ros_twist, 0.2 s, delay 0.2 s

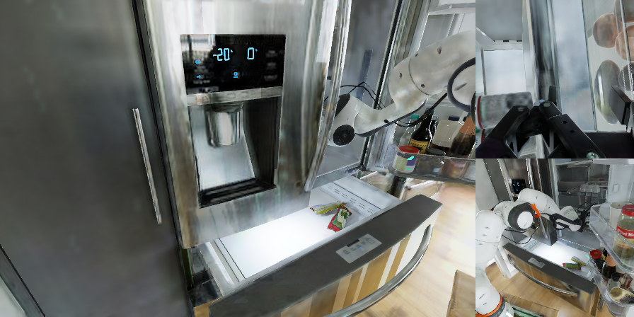R 788 -385 416, 76 -61 -22, -17 14 -98, 57. Camera 268 547 747, 65 -63 -43, -70 -71 -2

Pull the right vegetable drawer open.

twist: {linear: {x: 0.023, y: -0.006, z: 0.000}, angular: {x: 0.00, y: 0.00, z: 0.00}}
gripper: {position: 0.056}
